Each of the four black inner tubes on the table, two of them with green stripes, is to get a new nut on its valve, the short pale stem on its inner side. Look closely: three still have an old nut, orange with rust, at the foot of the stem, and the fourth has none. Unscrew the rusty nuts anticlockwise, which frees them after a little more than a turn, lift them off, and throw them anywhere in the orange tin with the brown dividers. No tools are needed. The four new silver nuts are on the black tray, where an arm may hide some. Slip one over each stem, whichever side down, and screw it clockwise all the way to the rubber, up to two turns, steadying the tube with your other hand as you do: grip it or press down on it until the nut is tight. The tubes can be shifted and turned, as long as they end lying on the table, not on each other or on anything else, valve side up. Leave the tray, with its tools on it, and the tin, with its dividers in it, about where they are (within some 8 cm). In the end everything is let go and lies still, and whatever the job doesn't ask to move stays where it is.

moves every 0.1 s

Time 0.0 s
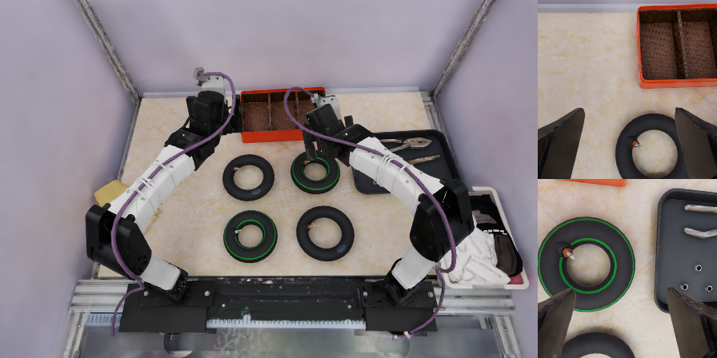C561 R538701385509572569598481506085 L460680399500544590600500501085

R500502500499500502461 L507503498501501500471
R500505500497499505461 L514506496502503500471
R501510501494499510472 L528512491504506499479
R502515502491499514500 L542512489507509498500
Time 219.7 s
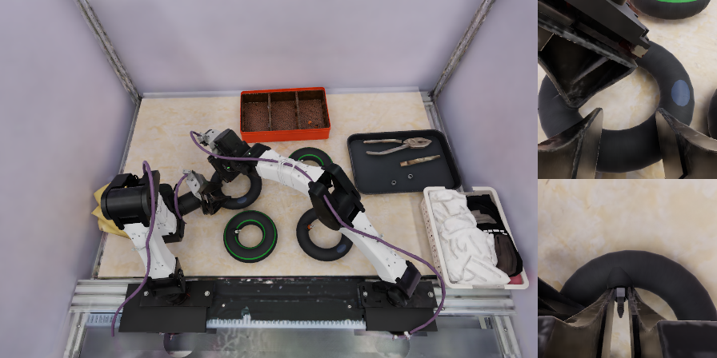C561 R451734382440572535564517575013 L458733366582512555556498417050

R505504501462540520490 L502522487486501500500
R506504500461541521490 L502522487486501500500
R507505500461542521490 L502522487486501500500
R507505499460542521490 L502522487486501500500
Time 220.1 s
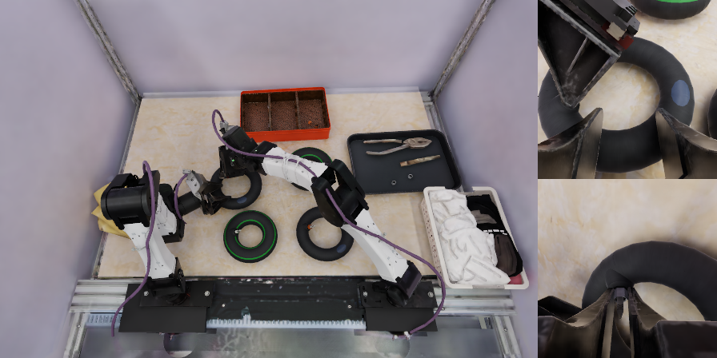C561 R452735382439571535579551535013 L458733366582512555556498417050

R507505499460542520490 L502522487486501500500
R507505498459542520490 L502522487486501500500
R506505497460542519490 L501522487486501500500
R506505497464538517490 L501522487486501500500
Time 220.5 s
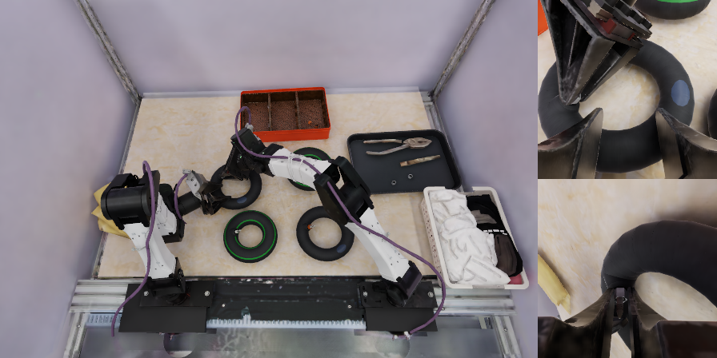C561 R453735382438571534572568490013 L458733366582512555556498417050

R506505498468533515490 L502522487486501500500
R506504499477523509490 L502522487486502500500
R506503499485514505490 L502522487486501500500
R506503500491508502527 L501522487486501500500
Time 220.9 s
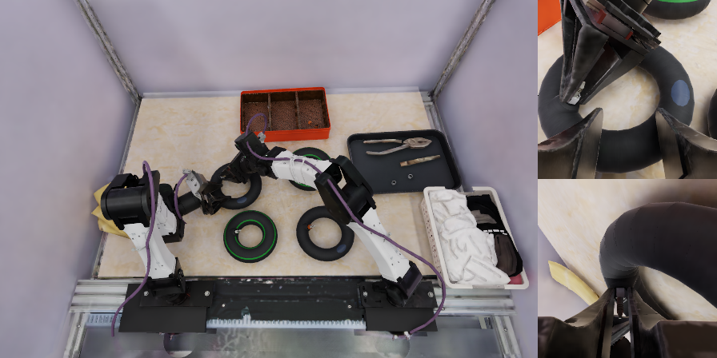C561 R453736382438571534557570456013 L458733366582512555556498417050

R506503500495505500527 L502522487486501500500
R506503500497503500525 L502522487486501500500
R506502500498502499500 L502522487486501500500
R505500501 L502522487486501500500
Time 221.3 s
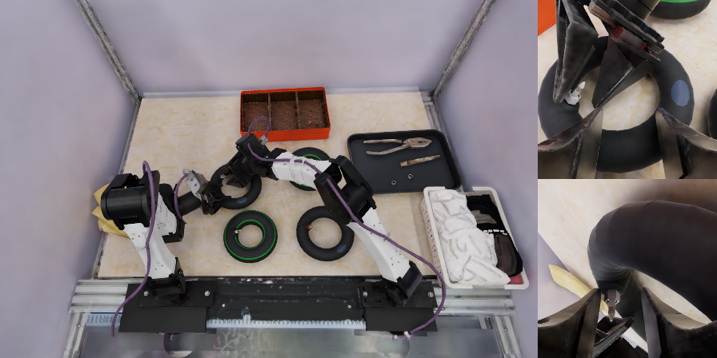C561 R454738381439572532555568452039 L458733366582512555556498417050

R502496501 L502522487486501499500
R501496501 L502522487486501499500
R499494500506494497500 L502522487486501499500
R497493501512487493500 L502522487486501500500
R496492501522476488500 L502522487486501500500
R495490503530467484500 L502522487486501500500
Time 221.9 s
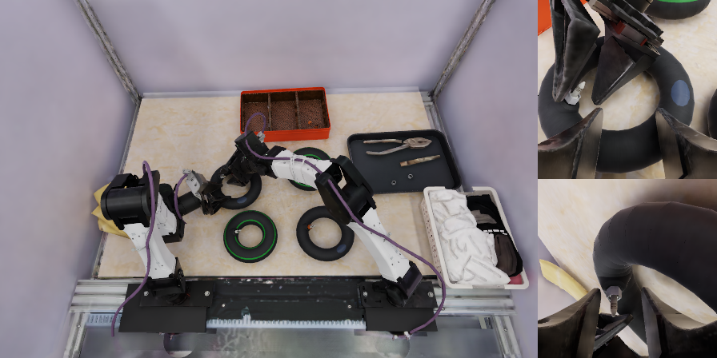C561 R454735382439572533563569465039 L458733366582512555556498417050

R495494503536461481500 L501522487486501499500
R496503500538458478500 L501522487486501499500
R497515496538457476500 L502522487486501500500
R497522493537456474500 L502522487486501500500
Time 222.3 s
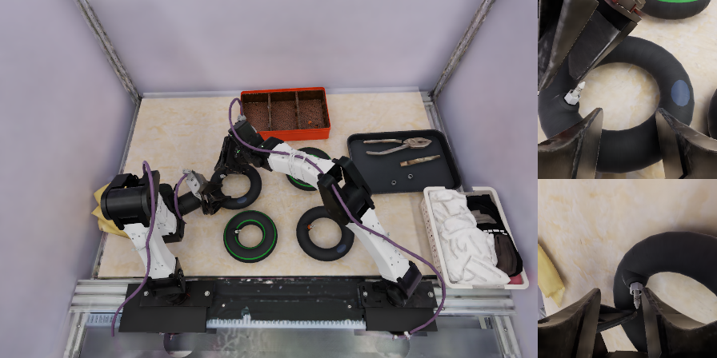C561 R452729384437569536577563513039 L458733366582512555556498417050

R497523493537456474500 L502522487486501500500
R497519495538456474500 L501522487486501500500
R497516496539456475500 L502522487486501500500
R496514497540456475500 L502522487486501499500
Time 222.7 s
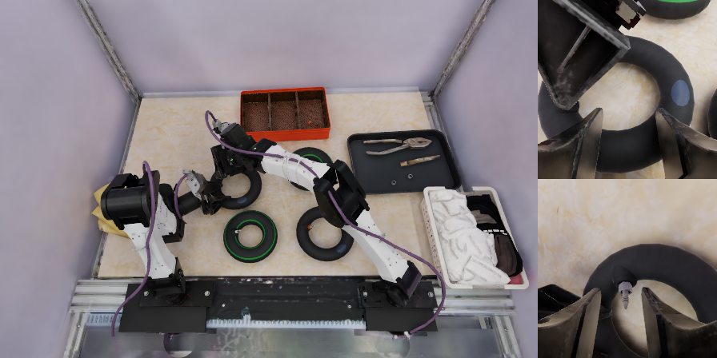C561 R452731382438571534572534560039 L458733366582512555556498417050

R496514498536460478496 L502522487486502499500
R496513499531464480500 L502522487486501500500
R496512501522475486500 L502522487486501500500
R497511503514484491500 L502522487486501500500
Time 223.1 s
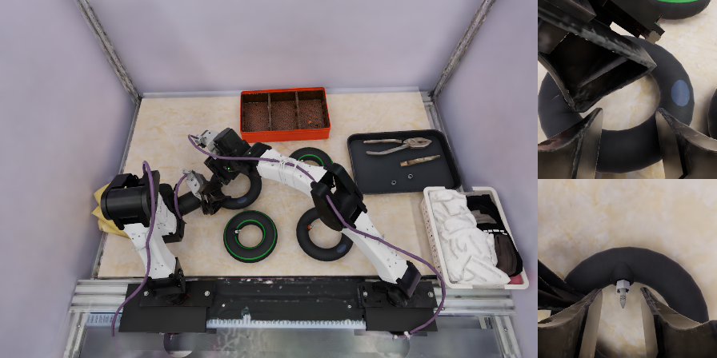C561 R452731381439572534553505585036 L458733366582512555556498417050

R497511503508491495500 L501522487486501500500
R496511502504494496500 L502522487486501500500
R495511501503496497500 L502522487486501500500
R495511501502497498500 L502522487486501499500
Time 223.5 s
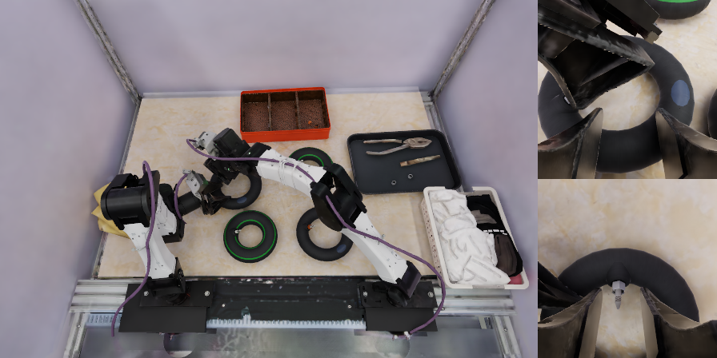C561 R452732381439572534549500587036 L458733366582512555556498417050

R496511500501497498500 L502522487486501499500
R496507499 L502522487487501500500
R496501499 L502522487487502500500
R497497499 L502522487486501500500
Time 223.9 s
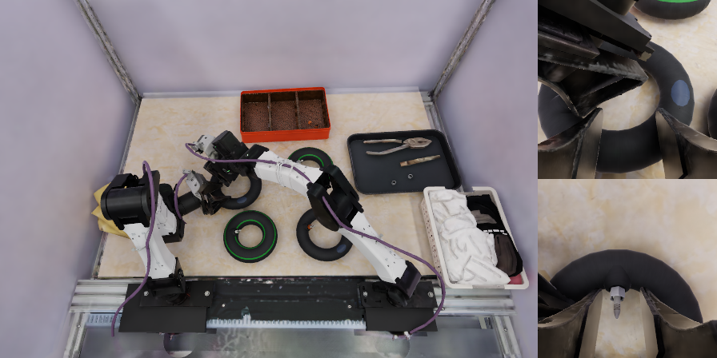C561 R451735382440573533547498588036 L458733366582512555556498417050

R498496498 L502522487486501500500
R500498499 L502522487486501500500
R500498499 L501522487486501500500
L501522487486501499500
L502522487486501499500
L502522487487502500500
L502522487486501500500
R500498500 L502522487486501500500
L502522487486501500500
L502522487486501500500
L502522487486501500500
L502522487486501500500
L502522487486501499500
L502522487486501499500
L502522487486501500500
R500498500500501501465 L502522487487501500500
